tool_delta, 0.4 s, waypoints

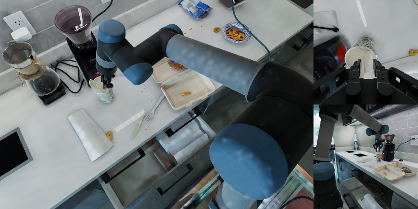R -208 689 439, -29 96 2, 30 11 -95, 26. Camera 841, 0 90 44, 100 0 0

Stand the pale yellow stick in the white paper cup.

R494512457503520476501
